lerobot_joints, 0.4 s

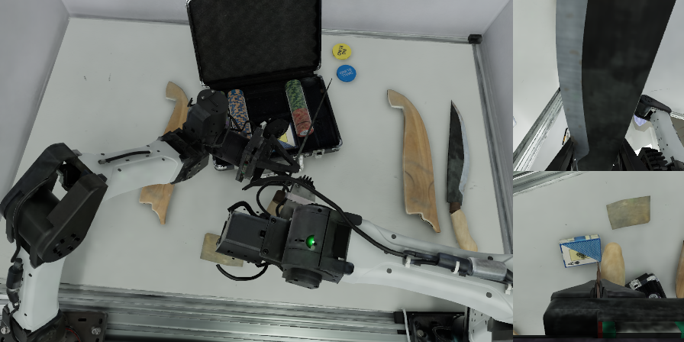R joints 75 109 104 -75 16 95, 145 -28 188, 31 9 -95, 33 92 20, 4. L joints -41 126 78 33 72 -89, 272 -53 170, -41 -91 -10, 17 -19 97, 42. Camera -5 7 851, 38 0 -92, 1 -100 0
{"right_j1.pos": 75.3, "right_j2.pos": 109.4, "right_j3.pos": 103.8, "right_j4.pos": -74.7, "right_j5.pos": 16.1, "right_j6.pos": 95.0, "right_grip.pos": 4, "left_j1.pos": -41.3, "left_j2.pos": 126.0, "left_j3.pos": 77.9, "left_j4.pos": 32.6, "left_j5.pos": 71.8, "left_j6.pos": -89.0, "left_grip.pos": 44}

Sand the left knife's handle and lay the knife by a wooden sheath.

{"right_j1.pos": 75.3, "right_j2.pos": 109.6, "right_j3.pos": 104.2, "right_j4.pos": -71.9, "right_j5.pos": 3.2, "right_j6.pos": 94.8, "right_grip.pos": 0, "left_j1.pos": -41.3, "left_j2.pos": 126.0, "left_j3.pos": 77.9, "left_j4.pos": 32.6, "left_j5.pos": 71.8, "left_j6.pos": -89.0, "left_grip.pos": 29}
